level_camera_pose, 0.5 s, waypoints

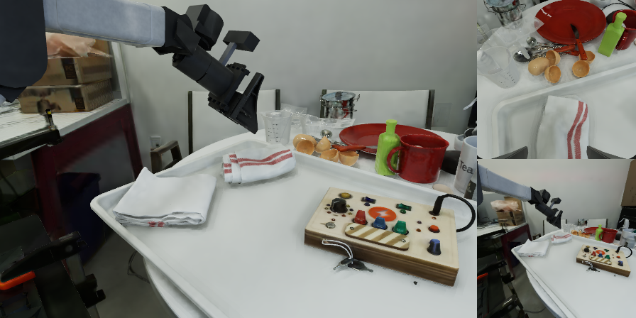R 1 198 653, 68 64 37, 46 3 -89, 73. Camera 324, -2 39 92, 100 5 0
R500549413568564537546503411073

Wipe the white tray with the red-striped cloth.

R498556411566568532544499410073
